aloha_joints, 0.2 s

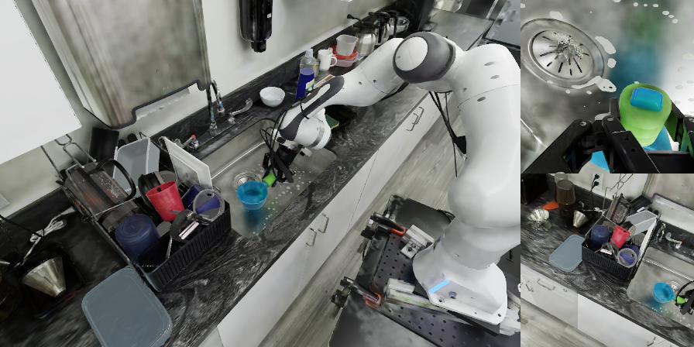R joints -49 58 30 -106 16 156 -130, 610 -125 -74, 24 48 -85, -97 18 -17, 41. Camera 219 557 784, 37 -59 -72, -84 -54 0
[-0.858, 1.012, 0.528, -1.851, 0.286, 2.718, -2.273, 0.49]

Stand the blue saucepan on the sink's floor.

[-0.822, 1.084, 0.507, -1.791, 0.258, 2.738, -2.288, 0.00]
